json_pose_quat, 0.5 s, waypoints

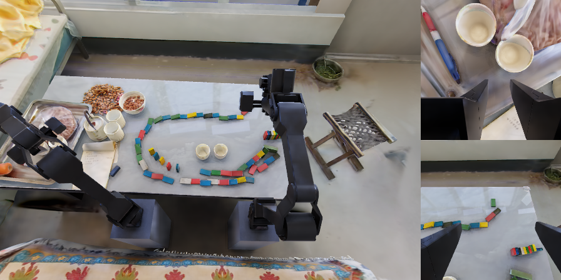R 349 -227 272, 76 0 -65, 0 -100 0, 86. L 239 573 94, 17 15 -97, 81 -59 5, 26. Camera -149 -39 845, 50 -1 -87, 2 -100 2
{"right": {"position": [0.349, -0.227, 0.272], "rotation": [0.001, -0.907, 0.002, -0.421], "gripper": 0.086}, "left": {"position": [0.239, 0.573, 0.094], "rotation": [0.028, -0.884, -0.454, -0.109], "gripper": 0.026}}

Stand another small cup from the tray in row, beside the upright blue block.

{"right": {"rotation": [0.001, -0.907, 0.001, -0.421]}, "left": {"position": [0.260, 0.602, 0.077], "rotation": [0.029, -0.883, -0.456, -0.111], "gripper": 0.025}}
